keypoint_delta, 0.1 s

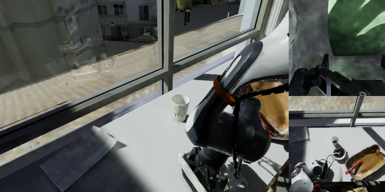R 140 620 367, -32 94 -13, 37 0 -93, 88. Camera 649, -3 56 83, 100 6 0

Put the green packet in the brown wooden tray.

R498510500502500502502500502
